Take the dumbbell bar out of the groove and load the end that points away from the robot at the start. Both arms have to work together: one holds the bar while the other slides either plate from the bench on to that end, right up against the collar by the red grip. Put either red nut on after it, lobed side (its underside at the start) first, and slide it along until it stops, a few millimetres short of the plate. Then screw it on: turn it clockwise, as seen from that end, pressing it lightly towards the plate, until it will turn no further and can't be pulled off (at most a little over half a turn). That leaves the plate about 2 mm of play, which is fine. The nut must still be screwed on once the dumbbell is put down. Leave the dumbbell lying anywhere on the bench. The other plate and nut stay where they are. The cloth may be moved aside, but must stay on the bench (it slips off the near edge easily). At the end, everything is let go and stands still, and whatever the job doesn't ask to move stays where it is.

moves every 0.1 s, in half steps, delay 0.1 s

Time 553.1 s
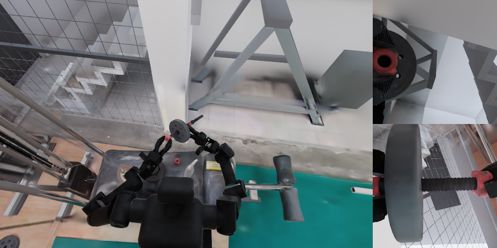C557 R493780419418499557520406529030e571786306 L471766392548487587582470451045e375785279

Le512510493
hold
hold
hold
hold
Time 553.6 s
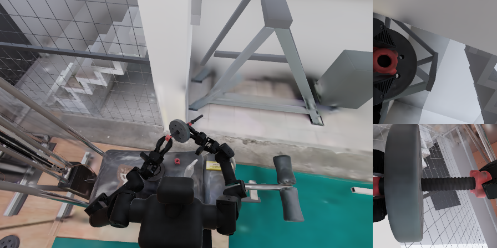C557 R493780419418499557521406529030e571786306 L471765392548487587581469451045e381789279

L509504514489494489490
L517510523481488479490
L532514532472486467490
L538520540464482460490
L542520542464482458490
L542520540466482460490
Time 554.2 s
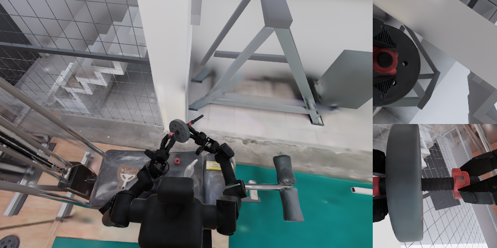C557 R493780419418499557521406529031e571786306 L477770401532500595573436476045e398798281

L536518534475488471490e595526517
L529512527483492479490
L521512521494498494490
L519508515502504504490e491496526
L510506507517510519490e453486528
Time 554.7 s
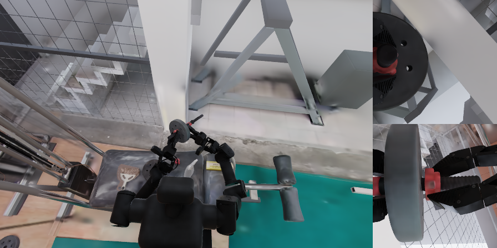C557 R493780420418499557521406529031e571786306 L484772407527506596565426486045e409802286

L508502504528516531490
R498502496 L508504502538522546490
R498502496 L508506502547526556490
R496502496 L506508502549528560490
R496504496 L504508502551528562490
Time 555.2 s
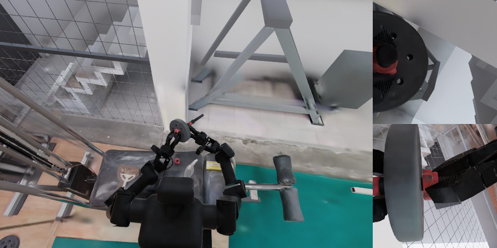C557 R493780420418499557521406529031e571786306 L485772407547487587581466452045e395796292

R496502496 L502508502551528562490e452464532
L502508502551528560490e464466534
L498506504551526560490
L498506506551526560490
L496504506547524552490
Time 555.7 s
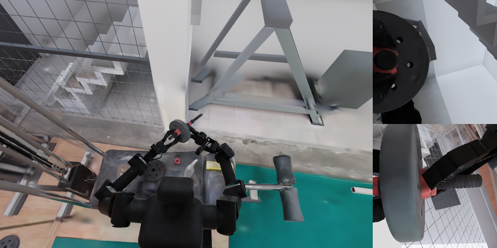C557 R493780419418499557521406529031e571786306 L487773406576484563563539433044e384786302

L496504506540520546490
L494504508538518544460
L494502508536518542460e502476540
L494502508536518540460e506478540
L495500510536516540490
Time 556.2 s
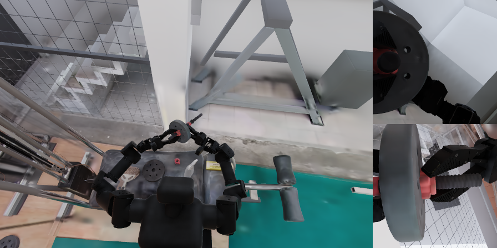C557 R493780419418499557520406529031e571786306 L487774405591499542526580446042e382778312

L495498510530514533490
L495496510525512527490
L492496508513504513490
L492492504
L490494500
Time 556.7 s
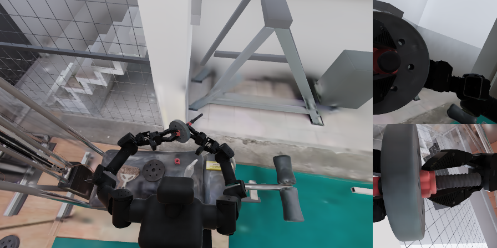C557 R493780419417499557521406528031e571786306 L486774405593510535505591460042e382773319

L488492499
R504502504 L490494500
R506502506 L494494504
R508504506 L494494504
R508504506 L494494504
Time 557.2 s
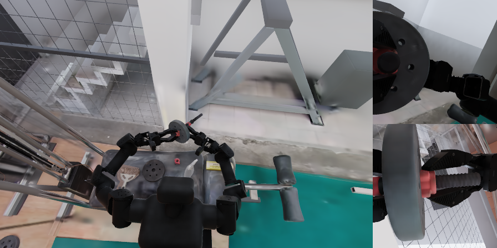C557 R492779418417499556520406528031e571786306 L486774404593510535505591459042e381772319

R506502506 L494494504
R506502506 L494494504
R506502506 L494494504
R506502506 L494494504
R506502506 L494494504
R506502506 L494494504
R506502506 L494494504
R506502506 L494494504
R506502506 L494494504
R506502506 L498496508506502506490
R506502506 L501498512511504511490
R506502504 L500498510523512525490
R504500502 L500498506534518534490
L498496508538518540490
L498496506538518540490
